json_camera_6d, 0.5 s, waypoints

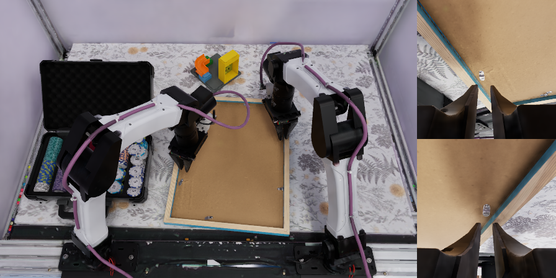R 222 -15 1028, 6 60 79, 97 -23 10, 17. L -65 74 964, 7 52 85, 88 36 -30, 16. Camera 929, -2 -51 -86
{"right": {"position": [0.222, -0.015, 1.028], "rotation": [-0.242, -0.764, 0.598, 0.969, -0.227, 0.102], "gripper": 0.017}, "left": {"position": [-0.065, 0.074, 0.964], "rotation": [0.465, -0.771, 0.435, 0.883, 0.363, -0.299], "gripper": 0.016}}

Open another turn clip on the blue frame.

{"right": {"position": [0.206, 0.013, 0.969], "rotation": [-0.662, -0.606, 0.441, 0.745, -0.591, 0.308], "gripper": 0.024}, "left": {"position": [-0.066, 0.020, 0.980], "rotation": [0.827, -0.501, 0.256, 0.561, 0.692, -0.456], "gripper": 0.024}}
